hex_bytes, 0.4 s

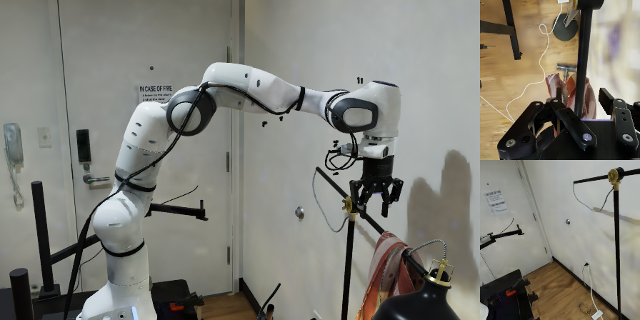R 354 468 1169, 0 100 -1, 98 0 19, 57. Camera 850, 0 26 96, 100 0 0

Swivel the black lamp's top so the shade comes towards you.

815829944800800800662
